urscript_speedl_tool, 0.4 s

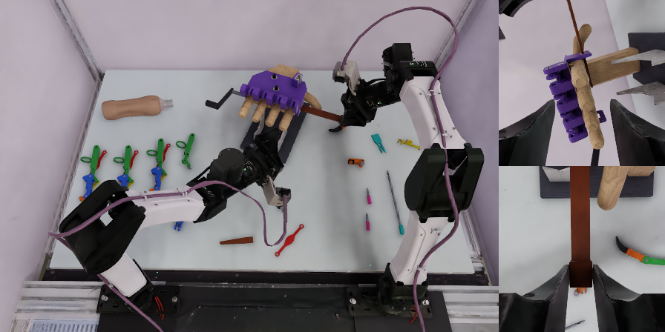R 241 774 603, -64 72 26, 39 0 92, 24. L 46 766 520, 76 20 62, -25 97 -1, 59. Camera 958, -1 86 51, 100 1 0

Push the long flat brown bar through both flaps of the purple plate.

speedl(in_tool([0.018, -0.001, 0.018, 0.00, 0.00, 0.01]), a=5) # right
rq_move(255) # right
speedl(in_tool([0.000, 0.000, 0.000, 0.00, 0.00, 0.00]), a=5) # left
rq_move(77) # left
